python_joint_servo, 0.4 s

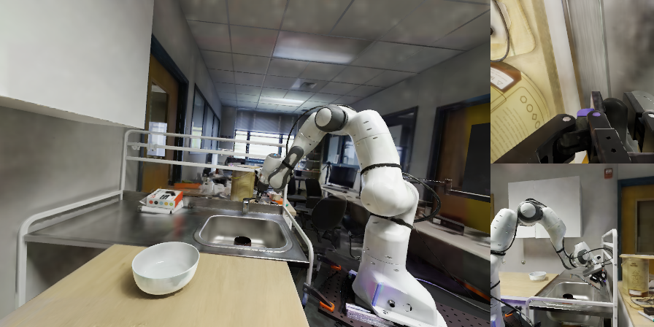R joints -21 23 -6 -120 -32 173 -20, 632 -290 94, 41 -31 -86, -32 83 -45, 22. Camera 90 731 383, 54 -84 -5, -83 -54 9
arm.servo_j([-0.368, 0.399, -0.104, -2.102, -0.564, 3.012, -0.347])
arm.gripper.move(0.022)

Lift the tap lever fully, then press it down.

arm.servo_j([-0.218, 0.430, -0.129, -1.875, -0.627, 2.532, -0.362])
arm.gripper.move(0.000)
